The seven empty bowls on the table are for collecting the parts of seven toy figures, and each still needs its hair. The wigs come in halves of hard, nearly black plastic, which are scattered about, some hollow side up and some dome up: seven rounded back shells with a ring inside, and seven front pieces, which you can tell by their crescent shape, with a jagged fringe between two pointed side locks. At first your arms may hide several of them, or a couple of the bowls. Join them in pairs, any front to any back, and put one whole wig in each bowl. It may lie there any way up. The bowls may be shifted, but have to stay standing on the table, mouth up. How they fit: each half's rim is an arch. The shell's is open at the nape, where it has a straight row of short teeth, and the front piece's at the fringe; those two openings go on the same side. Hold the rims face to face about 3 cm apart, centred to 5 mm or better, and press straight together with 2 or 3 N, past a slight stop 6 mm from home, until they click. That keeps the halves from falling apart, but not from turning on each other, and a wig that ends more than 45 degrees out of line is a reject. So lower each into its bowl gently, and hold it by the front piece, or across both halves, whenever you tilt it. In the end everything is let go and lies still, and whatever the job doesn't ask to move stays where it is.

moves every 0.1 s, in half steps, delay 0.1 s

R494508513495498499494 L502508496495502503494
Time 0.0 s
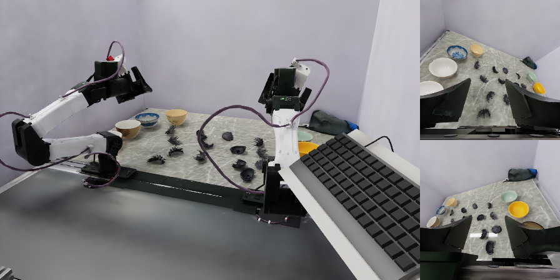C523 R562575514526511596591532472086 L434579560535511593587459472087

R487514529491494496494 L507514491491504505494
R477526551483492494488 L511526484482508509493
R478532569479494492488 L513532478477510512500
R481528577482496490489 L509530476475508513500
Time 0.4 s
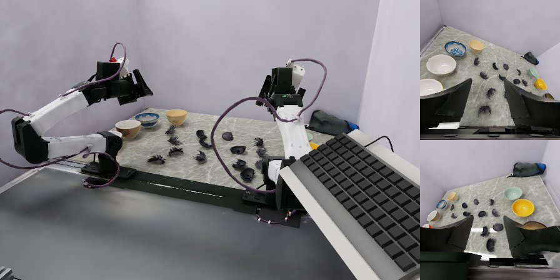C523 R557579518518519596593529477076 L436584559538518591587461471080

R484524579487496489500 L507522473476508510500
R482518578488494488500 L507516473476506507500
R478516581490490487500 L503518475475504508500
R478504564496490489500 L500510481480502505500
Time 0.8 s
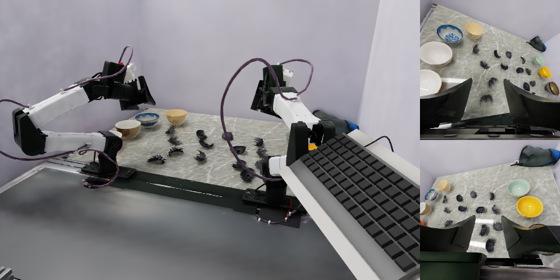C523 R553588530515534593595522477068 L439591555542534584589465470079

R478498564498488489500 L499510482481502507500
R473492567499484491500 L502512480480504505500
R465494579497482490500 L509514476475506505500
R469480570502484492500 L511508479480506502500
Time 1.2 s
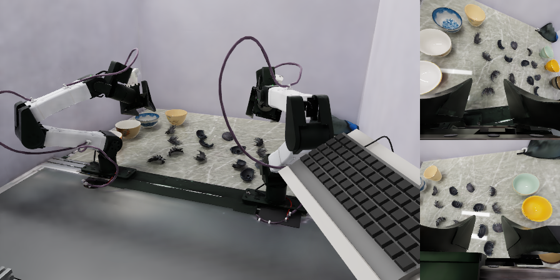C523 R550596538512545589597515480068 L439597553540547579591469473079

R467486573500482493500 L512508477479508503500
R465490574500480493500 L513510476479508503500
R462484585500478493500 L515512475475508505500
R466480576503480493500 L514506480480506502500
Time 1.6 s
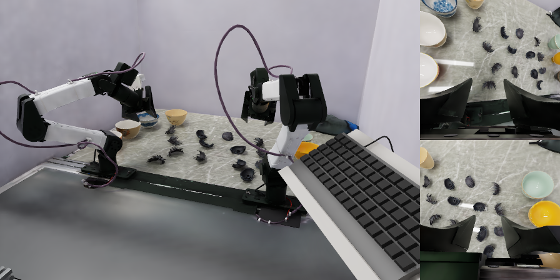C523 R546604547507555584599510486068 L440603550539559570592471473079

R465486574500480493500 L513508478479506503500
R464488577499478494500 L514508477479504503500
R458494590496476493500 L516512476475506505500
R463494575499480494500 L517506481481504504500
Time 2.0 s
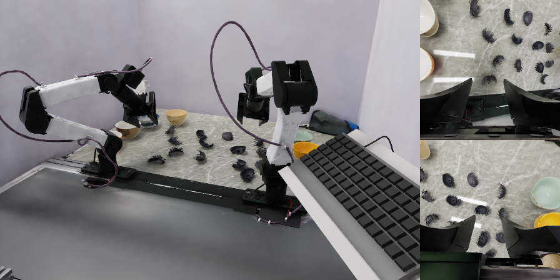C523 R542608557502562579600506493068 L441608547536570561593475474079

R464498573499480494500 L515508482480502502500
R462498574497478495500 L515506479480502502500
R460502589494476494500 L517512478475502505500
R466502572494478494500 L515506482480502505500
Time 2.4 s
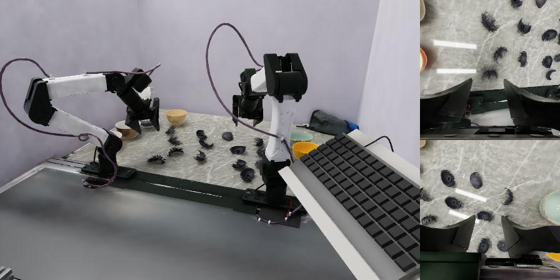C523 R537614567496567574600504501068 L443614544532580551594478475079

R465510563490478492500 L517508481478502506500
R462512562489476493500 L517508481480502505500
R459516576486474492500 L518508480478502506500
R466514560489478493500 L517502485481500504500
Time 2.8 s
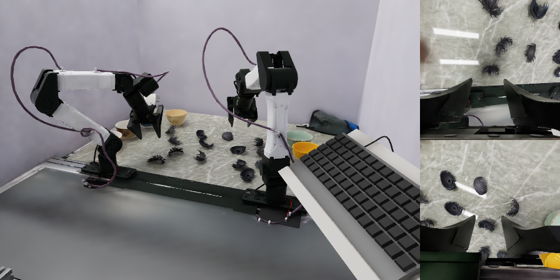C523 R533618576493572569600502508068 L444619542527587541595482476079

R466522553486478492500 L517504485478500506500
R466522553483476491500 L519504484476500507500
R463524566481472492500 L519510482474500511500
R470516548487478494500 L515502486481500507500
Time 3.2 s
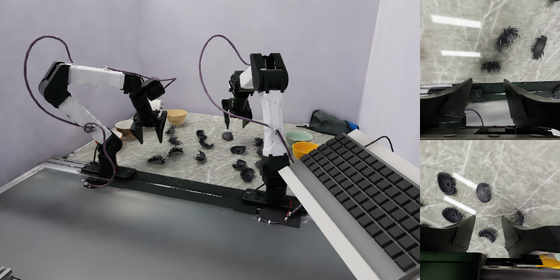C523 R529624586489578562599500517068 L445623539520593530596487476079

R476520530484478493500 L514502485481498507500
R477516521484478493500 L515500486482498506500
R474508534487478494500 L515502486480498510500
R476512530488480496500 L513504487482498509500
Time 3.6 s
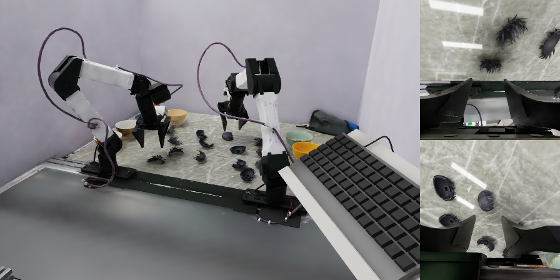C523 R525630594486583553596500526068 L446628537512598518597492478079

R482508513488484496500 L513494490487498505500
R487502505491486496500 L513494490487498505500
R488496503493488497500 L513494490487498505500
R486492508496490498500 L513498490486496508500
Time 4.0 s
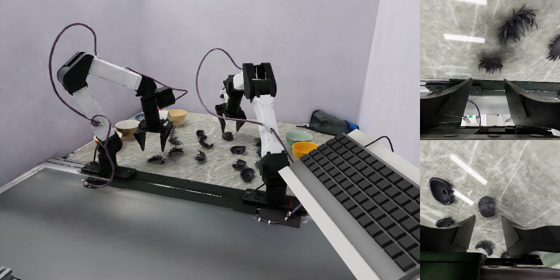C523 R524633598484587547595500531068 L447630536506599511597496478079

R486492508497490499500 L512500488486496508500
R486494508497490499500 L512496488486496508500
R489492504497492499500 L511494491488496507500
R489490504500492500500 L511494491488496507500
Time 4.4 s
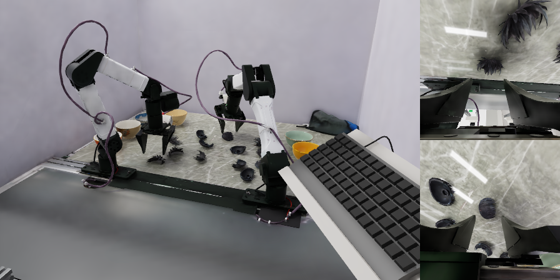C523 R523634598484588545594500533068 L448633534500600505598501479079

R490486503502494499500 L508490493493498504500
R490486503502494499500 L506486494494498501500
R490484503502494499500 L505482497
R491484505502494499500 L505482497
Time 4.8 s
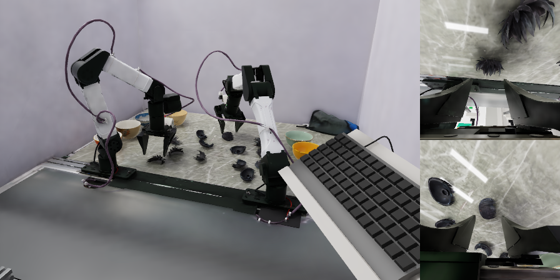C523 R523635598483588544594501534068 L448634534498600501598502479079

R491486505 L505482497
R495492503 L505482497
L504484500
R501504497 L501490497
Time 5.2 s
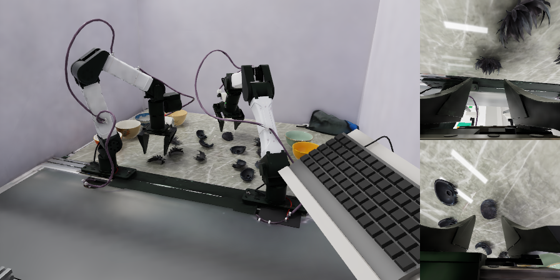C523 R522632599483588545593500536068 L449633534498600501598502479079

L498496497
hold
hold
hold
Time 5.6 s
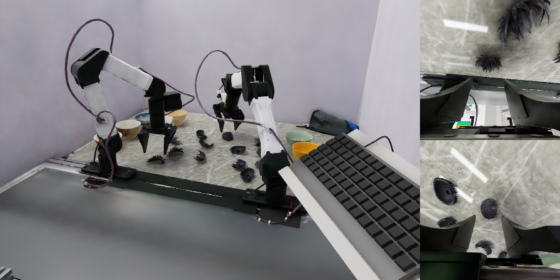C523 R522633599483588544593500537068 L449632533498600500598502480079

hold
R501510502 L501510502502504499500
R501520502 L500522500502508499500
R502540503 L500544500502512499500
R502560503503500501500 L499566498502516499500
R504566500 L493574497499514503500
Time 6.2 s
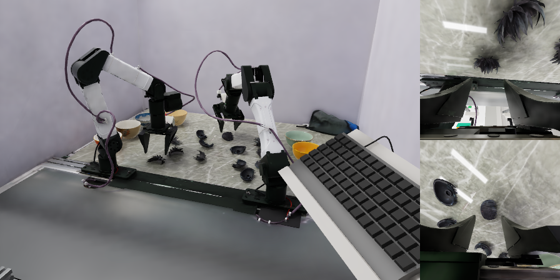C523 R521634599482588545593500537068 L450634534499600501598501479079

R503560498 L493568497499512503500
R502536503 L498548501502510499500
R502518508 L498536501503508498500
R501510506504502502494 L495526499502508499500
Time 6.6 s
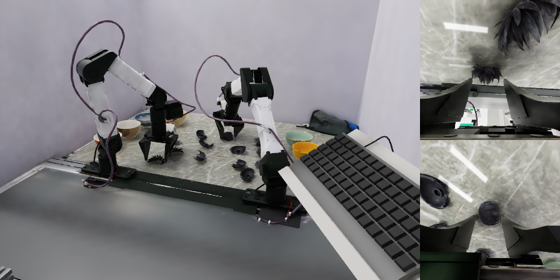C523 R521642599482588544593500537068 L450641533499600500597501476079

R504512502503502501494 L492522498501506502500
R503512498500502500488 L488520496499506503500
R505514497500502500488 L485520495499506505500
R504512495500502500488 L485520495499506505500
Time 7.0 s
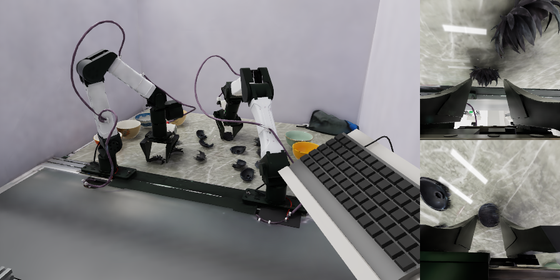C523 R521642599482587546593500537058 L451641534500600501597500476079

R503506498500500500488 L485518495499506505500
R501500502500500500488 L492510498
R502500499500500500488 L497504499
R501500497500500500494
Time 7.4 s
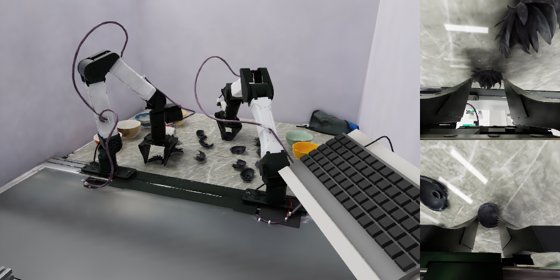C523 R521643599482587546593500537050 L449644533498600500596501473079

R499500498500500500494
R501500497500500500494 L500500500500500500494
R501500497500500500504 L497500499500498500494
L497500499500498500488
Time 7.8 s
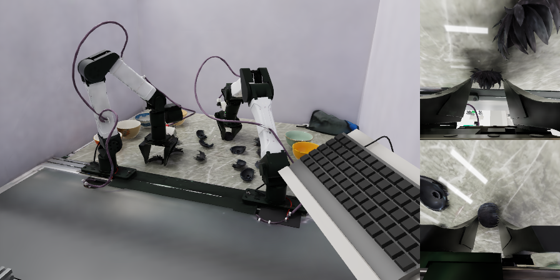C523 R521643599482587546593500537050 L449644533499600500596501473076

L497500499500498500488
L501498502500498500488
L501498502500498500488
L501498502500498500488
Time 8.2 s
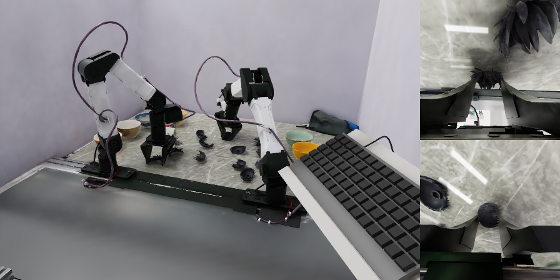C523 R521643599482587546593500537050 L449644533498600500596501473061

L501498502500500500488
L503498501500500500494
L503498501500500500494
R502500499 L503498501500500500494
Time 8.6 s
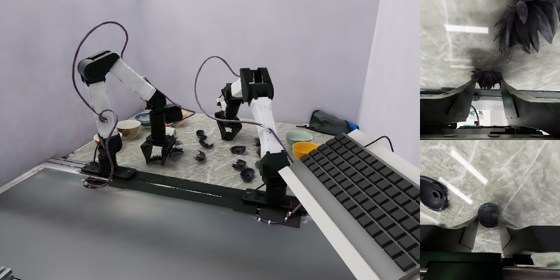C523 R521643599482587546593500537050 L449644533498600500596501473060

R501498497 L501498502500498500504
R501482497 L501488502
R499468498 L501478502
R499442494498504504500 L504452502501500497500
R499416491500506507500 L510426506500500493500
R495404484504516519500 L523416514502502480500
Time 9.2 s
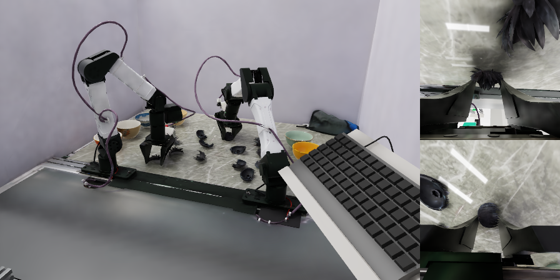C523 R521643599482587545593500537050 L448643532497600499596503473060

R488390484511524531500 L526418517501502471500
R485386483518532543500 L527436519499506463500
R485392486521536548500 L533446520499508456500
R484402493524538551500 L544448523500514449500
